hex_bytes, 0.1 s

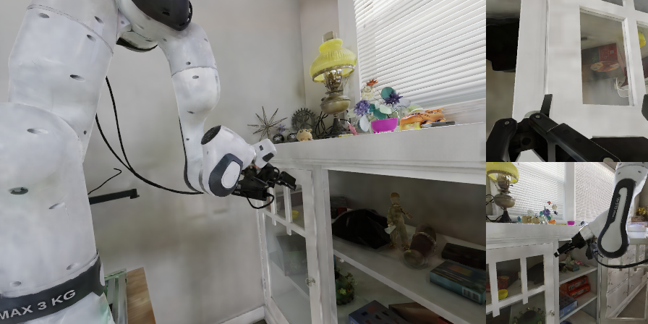R 133 150 691, 62 57 54, -65 0 76, 89. Camera -7, -1 7 100, 100 9 0

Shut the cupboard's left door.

8028037FC800800800000
